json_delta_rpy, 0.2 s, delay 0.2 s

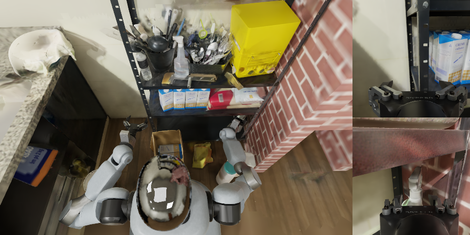R 697 -539 268, 75 -59 -30, -62 -78 -1, 59. L 536 208 524, 96 -14 -26, -15 -99 -1, 102. Camera -103 -37 1483, 54 1 -84, -1 -100 -2

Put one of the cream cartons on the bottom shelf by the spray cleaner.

{"right": {"position": {"x": -5.5, "y": 4.1, "z": 1.9}, "grip": 0.59}}
